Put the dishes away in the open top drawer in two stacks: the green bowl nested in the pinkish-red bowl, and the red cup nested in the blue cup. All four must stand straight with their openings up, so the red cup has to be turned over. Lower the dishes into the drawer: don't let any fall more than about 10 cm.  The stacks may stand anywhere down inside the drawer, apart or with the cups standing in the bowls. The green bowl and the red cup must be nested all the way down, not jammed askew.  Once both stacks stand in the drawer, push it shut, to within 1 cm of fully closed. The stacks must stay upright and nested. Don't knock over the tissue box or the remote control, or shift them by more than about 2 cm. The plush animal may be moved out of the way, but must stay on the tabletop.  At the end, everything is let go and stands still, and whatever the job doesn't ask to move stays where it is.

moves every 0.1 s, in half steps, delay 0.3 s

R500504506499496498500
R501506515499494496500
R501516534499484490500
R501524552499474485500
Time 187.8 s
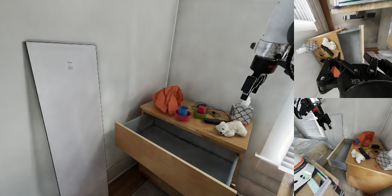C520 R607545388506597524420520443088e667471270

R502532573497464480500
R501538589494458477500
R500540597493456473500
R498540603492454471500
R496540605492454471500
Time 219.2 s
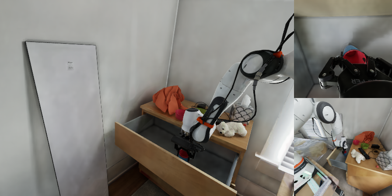C520 R572671433501600499425501566071e615513385

R492508507501500502510
R498502507
R503498503
R504496499
R503496497
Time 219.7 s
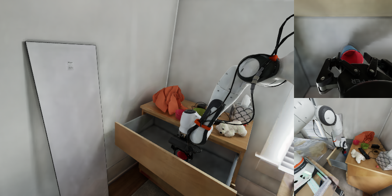C520 R568674434500600500424500565088e613516386

R503496497
R503496497
R501496496
R500496494
R498496494
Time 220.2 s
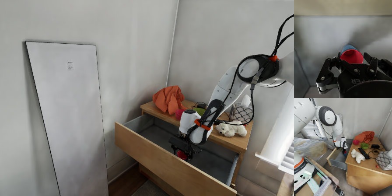C520 R569675435500600500425500566088e613517386

R498496494
R500496494
R502496495
R503496497
R502496499
R502496499
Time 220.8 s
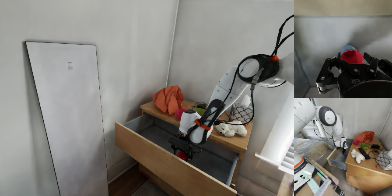C520 R568675435500600500425500566088e614516386

R500496500
R500496500
R500496500
hold
hold
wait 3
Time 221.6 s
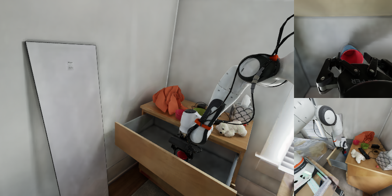C520 R569674434499600500425500566088e614516386

R500488500
R500476500
R502442499
R502414499
R506378500
R515354499
R522340501496500495490
R528334501496500495490
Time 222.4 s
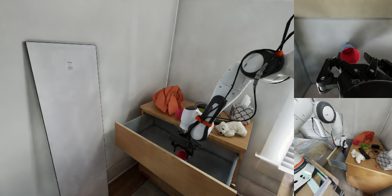C520 R568667436498600501424498565088e615510384

R530336502496500495486
R532340501496500495494
R531344504497500497489
R532346506497502497494
R540362518497502499489
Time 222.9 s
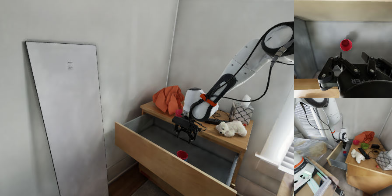C520 R569639439498600501424498565074e622490376

R550378529500502500494
R561416542501500502491
R567446551
R565470552499500503500
R561484559499502504500
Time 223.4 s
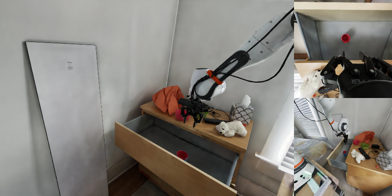C520 R576612444499600502424497565059e629476365

R559488566500502506500
R560488574502502506500
R541492562
R540496566502502506493
R541500570500500506493
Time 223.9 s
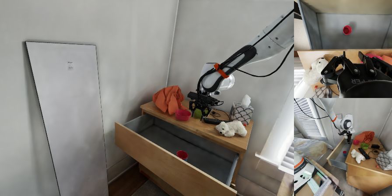C520 R589606453497600504424495565055e634473363

R552502581501500508495
R541504570500502506500
R544506571500502506500
R545506573500502506500
R552502581501500508500
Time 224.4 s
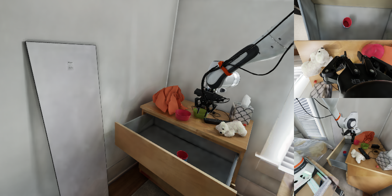C520 R600603463494600507424491565048e638474365

R541504568500502506500
R546504571500502506492
R547504575500502506492
R551504580500500506494
R543506570
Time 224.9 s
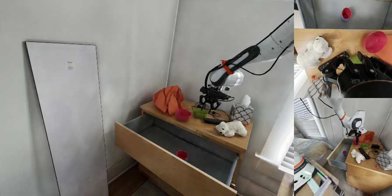C520 R610602473491599510425487564047e643477368

R540508565498500505500
R533508558498502505500
R527508554498502507500
R525508548
R521508543
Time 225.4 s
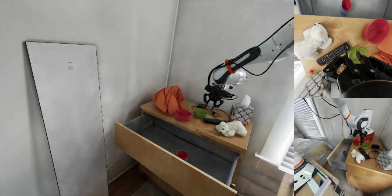C520 R619601482489599512425484564040e646481371

R518508538
R514508535499500503500
R512508534
R513510531
R516510533497502503500
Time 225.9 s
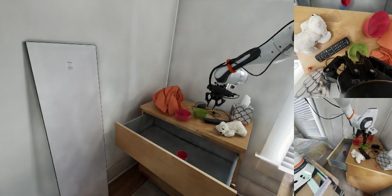C520 R624600488487598513425482564040e648484374

R514510527
R510510524
R505510521
R502510518
R502510516
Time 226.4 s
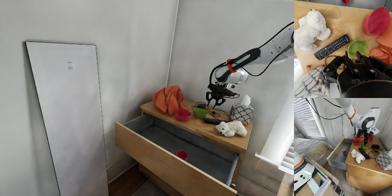C520 R626600490487598513425481563040e649485375

R502510516
R502508516
R501506515
R500502511
R499498504
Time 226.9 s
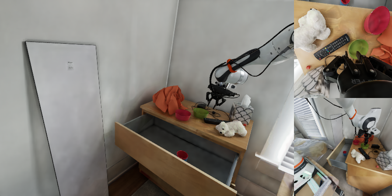C520 R626601491486598512425482564040e649486376

R498496501
R499496498
R501498497
R502498495
R502498495
